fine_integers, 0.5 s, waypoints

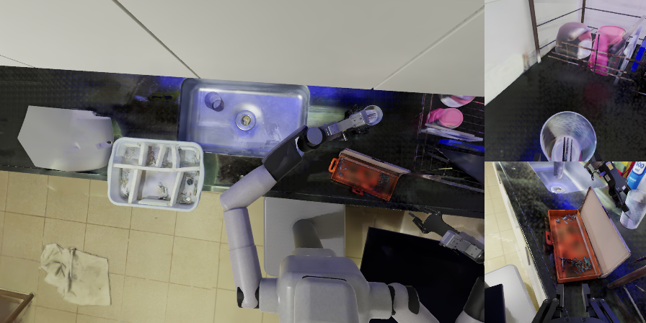R 238 -331 265, 50 68 -53, 84 -53 12, 23. L 566 -174 209, 31 -78 -54, -93 -37 0, 70. Camera 436 117 1442, -2 12 -99, -1 -99 -12
23792,-33135,26495,-21164,-12632,-12547,2337,56563,-17374,20918,19560,-13248,10750,6985

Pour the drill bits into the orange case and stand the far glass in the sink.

23790,-33137,26493,-21153,-12655,-12556,2350,57047,-18835,19969,19587,-13262,10694,2320
